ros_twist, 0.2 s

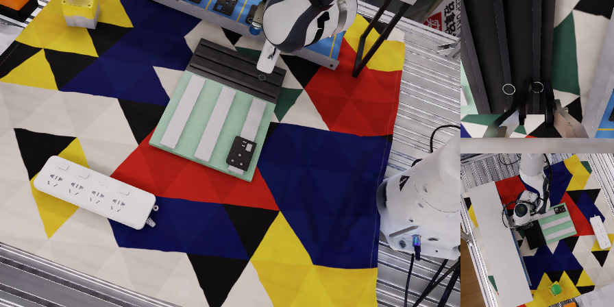R 384 -255 24, 0 0 -100, 1 -100 0, 15. Camera 399 423 743, -1 -49 -87, -94 -30 18

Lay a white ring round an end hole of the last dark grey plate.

twist: {linear: {x: -0.001, y: 0.002, z: -0.001}, angular: {x: 0.00, y: 0.00, z: 0.00}}
gripper: {position: 0.012}
